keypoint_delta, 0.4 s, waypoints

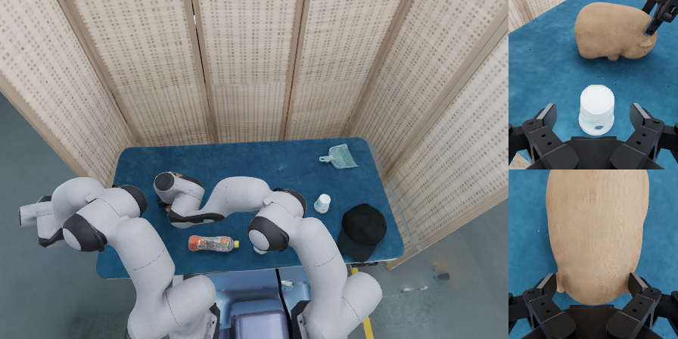R -349 1157 581, -13 96 24, 90 1 44, 85. L -614 1136 546, 62 65 44, 58 0 -81, 85. Camera 1256, 1 84 55, 100 -1 0

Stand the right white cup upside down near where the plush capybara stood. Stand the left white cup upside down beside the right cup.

R537417504508506496525503479 L502500498501499502500499501
